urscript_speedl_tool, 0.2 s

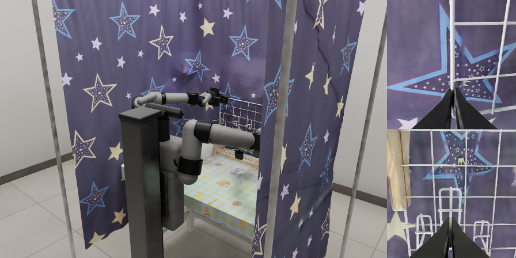R 312 667 1671, 62 26 74, -76 -1 65, 2. L 178 489 1881, 73 20 65, -15 98 -14, 4. Base. Camera 857, 0 34 94, 100 0 0

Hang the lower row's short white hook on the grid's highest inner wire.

speedl(in_tool([-0.249, -0.015, -0.059, 0.05, 0.12, 0.03]), a=5) # right
rq_move(255) # right
speedl(in_tool([0.000, 0.000, 0.000, 0.00, 0.00, 0.00]), a=5) # left
rq_move(255) # left
set_base([0.000, 0.000, 0.00])
